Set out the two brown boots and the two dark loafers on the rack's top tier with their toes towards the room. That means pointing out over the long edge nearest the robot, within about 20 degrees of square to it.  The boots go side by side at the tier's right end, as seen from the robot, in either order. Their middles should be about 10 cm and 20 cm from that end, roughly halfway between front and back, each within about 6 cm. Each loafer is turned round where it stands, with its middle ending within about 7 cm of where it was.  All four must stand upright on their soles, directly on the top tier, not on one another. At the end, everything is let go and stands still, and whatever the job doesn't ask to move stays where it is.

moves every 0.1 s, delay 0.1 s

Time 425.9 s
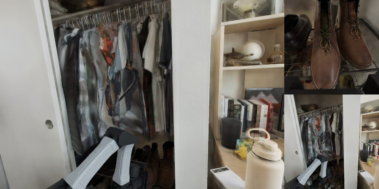C510 R493668429543543580589495455040

R495468501498499499500
R490476504495499499500
R490480513494499498500
R488483522493499497500
R492483529494499495500
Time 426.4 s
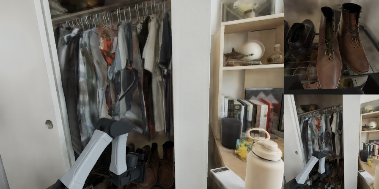C510 R488660431538550578591495458040

R500479536496500493500
R505477543497501492500
R505475546498501492500
R505474548498501492500
R504473548498500492500
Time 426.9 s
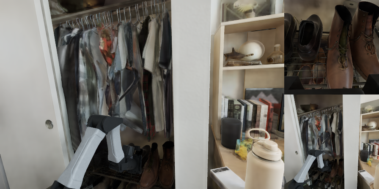C510 R484658444537557573592489463040

R505470549499501491496
R505469550499501491500
R505470550499501491500
R504473549498500492500
R504479547497500492500
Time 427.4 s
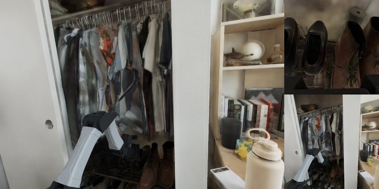C510 R483650462538559571592482466034

R503487543496501493500
R502497540495501494500
R500505538494501494500
R501507538494501494500
R501506540494500494500
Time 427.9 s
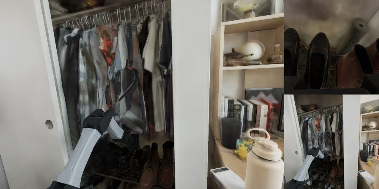C510 R483645480541560569591475468034

R500504539495500494500
R500503537496500494500
R500504524497501495500
R500512518498501495500
R502519514497501495500
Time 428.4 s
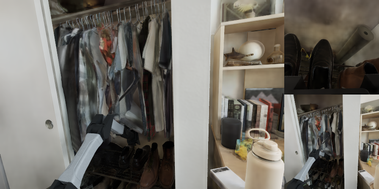C510 R483643493543560568590470469034

R501523512497500496500
R500525505497500497500
R500523502497500497500
R501519502498500497500
R501516503
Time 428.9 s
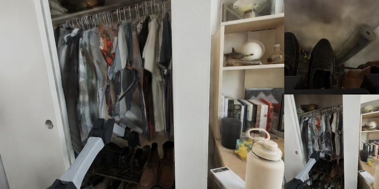C510 R484650495544561567590468470034

R501515502
R502515502500500498500
R502516501
R502516500
R501516499
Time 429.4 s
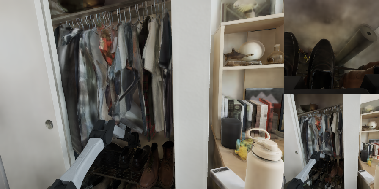C510 R484651496544559568590468470034

R501515499
R502512500
R502510500
R502509501
R501508500
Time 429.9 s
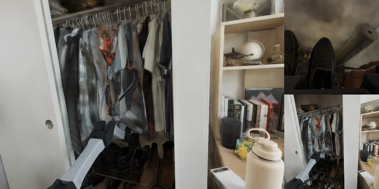C510 R484654496544560567590468470034

R501505499
hold
R501498501
R501498501
hold
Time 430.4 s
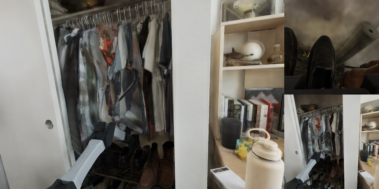C510 R485655496545560567589466470034

hold
hold
R504512499501500500500
R508521499
R507522497
R506524495499500500500
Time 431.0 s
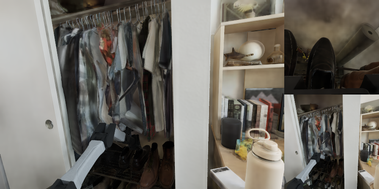C510 R485658497545558568589466470034

R508519497
R509510499
R510509499
R510508499502500500500
R510508500
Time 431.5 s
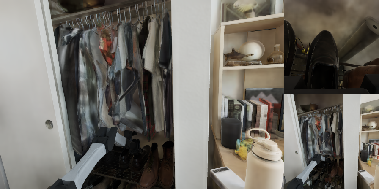C510 R486665496545558568589465470034

R507508498
R506509497
R506508498
R507507500
R507508500
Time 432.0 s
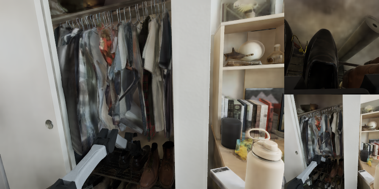C510 R487668495546557568588465469034

R506507500502499501500
R505506499
R503505497
R503505497
R503505496
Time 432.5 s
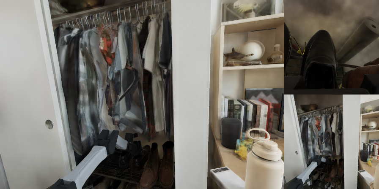C510 R489669496547555569588465468034

R502506496
R502506496
R501505496
R499505497
R498505497
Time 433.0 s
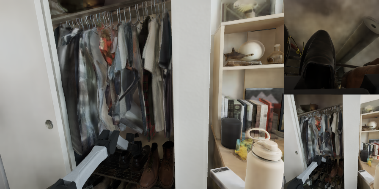C510 R490669496546555569589466469034

R498505497
R498505497
R499504497
R499502498
R499503498
